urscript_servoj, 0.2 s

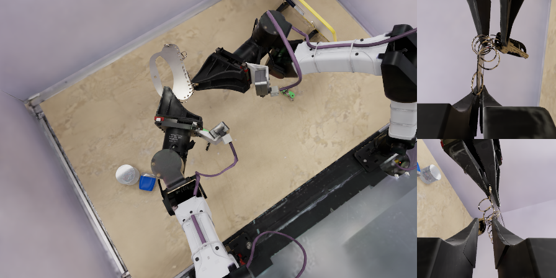R joints 32 123 87 46 -71 -61, 398 117 249, -22 98 5, 36 4 93, 18. L joints -6 81 35 50 35 86, 416 187 259, 74 -67 4, 0 -6 -100, 2. Camera 159 252 809, 20 -14 -97, -55 -83 0
servoj([0.5529, 2.1543, 1.5131, 0.8099, -1.2410, -1.0599]) # right
rq_move(203) # right
servoj([-0.1130, 1.4178, 0.6023, 0.8792, 0.6195, 1.4994]) # left
rq_move(250) # left

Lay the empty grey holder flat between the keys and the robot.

servoj([0.5260, 2.1736, 1.5687, 0.7782, -1.3216, -0.8598]) # right
rq_move(237) # right
servoj([-0.1200, 1.4569, 0.5878, 0.9230, 0.6141, 1.5095]) # left
rq_move(255) # left
